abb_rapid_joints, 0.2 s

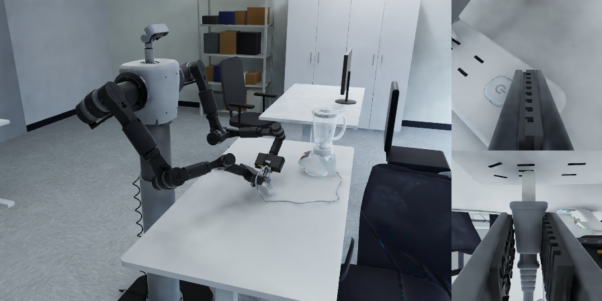R joints -57 94 27 -71 -5 32 -143, 551 134 69, 67 60 -44, -66 75 1, 14. L joints -109 -94 95 -80 -54 97 83, 513 195 47, -12 -81 -57, -99 14 0, 0. Camera 989 -1677 903, -32 88 -34, 94 34 0
T_ROB_R: MoveAbsJ [-57.2,93.9,26.6,-70.9,-4.7,31.9,-143.0], vmax, fine, tool0;
T_ROB_R: g_MoveTo 13.5;
T_ROB_L: MoveAbsJ [-109.3,-94.0,95.2,-79.5,-53.6,97.0,83.5], vmax, fine, tool0;
T_ROB_L: g_MoveTo 0.0;

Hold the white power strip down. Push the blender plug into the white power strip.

T_ROB_R: MoveAbsJ [-56.8,93.8,26.0,-70.9,-5.0,31.8,-142.6], vmax, fine, tool0;
T_ROB_R: g_MoveTo 0.0;
T_ROB_L: MoveAbsJ [-109.1,-94.0,95.3,-79.6,-53.2,96.9,83.2], vmax, fine, tool0;
